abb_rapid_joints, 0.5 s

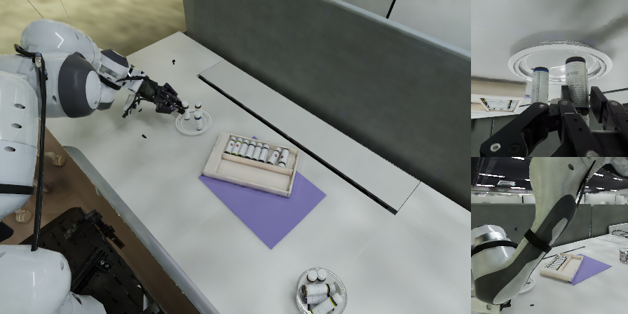R joints 43 61 5 -73 -62 110 128, 615 383 59, 51 -59 -62, 74 67 -2, 22. Camera 171 -336 833, 43 43 -79, 71 -71 0
MoveAbsJ [43.0,60.9,5.4,-72.6,-62.1,110.3,128.1], vmax, fine, tool0;
g_MoveTo 21.8;

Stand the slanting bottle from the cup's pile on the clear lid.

MoveAbsJ [43.0,61.0,4.9,-70.9,-62.7,109.7,127.3], vmax, fine, tool0;
g_MoveTo 0.2;
